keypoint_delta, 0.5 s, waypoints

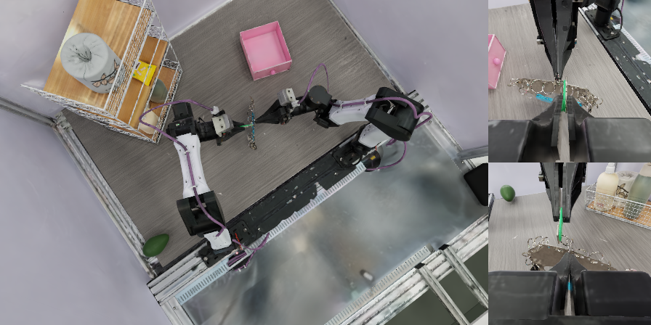R 47 1025 260, -96 -4 -28, -28 2 96, 2. L -13 994 229, 95 20 25, 27 -3 -96, 4. Camera 1181, 0 99 11, 100 0 0

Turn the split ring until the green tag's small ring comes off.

R499498501499500506501499498 L494507505497511504500509495
